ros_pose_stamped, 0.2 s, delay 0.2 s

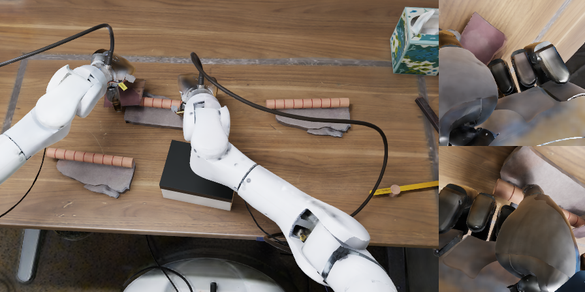R 636 68 34, 3 20 -98, -99 17 0, 19, tips -18 -152 238, -19 -179 240, -3 -143 149, 20 -139 146, 38 -145 136. L 651 222 50, 3 18 -98, 100 -8 1, 73, tips -29 122 243, -30 209 243, -4 148 149, 15 150 144, 34 154 132. Camera -6 -53 1114, 44 2 -90, 5 -100 0
right_pose: {position: {x: 0.6360, y: 0.0677, z: 0.0338}, orientation: {x: -0.643, y: 0.759, z: 0.065, w: 0.078}}
right_gripper: {position: 0.0191}
right_thumb: {thumb_x: -0.0184, thumb_y: -0.1517, thumb_z: 0.2379}
right_index: {index_x: -0.0194, index_y: -0.1793, index_z: 0.2396}
right_middle: {middle_x: -0.0030, middle_y: -0.1432, middle_z: 0.1489}
right_ring: {ring_x: 0.0203, ring_y: -0.1394, ring_z: 0.1460}
right_little: {little_x: 0.0378, little_y: -0.1455, little_z: 0.1365}
left_pose: {position: {x: 0.6508, y: 0.2218, z: 0.0501}, orientation: {x: -0.733, y: -0.674, z: -0.071, w: 0.057}}
left_gripper: {position: 0.0728}
left_thumb: {thumb_x: -0.0285, thumb_y: 0.1220, thumb_z: 0.2435}
left_index: {index_x: -0.0300, index_y: 0.2091, index_z: 0.2434}
left_middle: {middle_x: -0.0044, middle_y: 0.1483, middle_z: 0.1494}
left_ring: {ring_x: 0.0149, ring_y: 0.1497, ring_z: 0.1438}
left_little: {little_x: 0.0337, little_y: 0.1537, little_z: 0.1321}

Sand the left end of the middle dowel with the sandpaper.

right_pose: {position: {x: 0.6359, y: 0.0679, z: 0.0340}, orientation: {x: -0.643, y: 0.759, z: 0.066, w: 0.078}}
right_gripper: {position: 0.0088}
left_pose: {position: {x: 0.6477, y: 0.2388, z: 0.0413}, orientation: {x: -0.729, y: -0.678, z: -0.068, w: 0.068}}
left_gripper: {position: 0.0594}
left_thumb: {thumb_x: -0.0286, thumb_y: 0.1217, thumb_z: 0.2434}
left_index: {index_x: -0.0297, index_y: 0.2084, index_z: 0.2434}
left_middle: {middle_x: -0.0043, middle_y: 0.1482, middle_z: 0.1495}
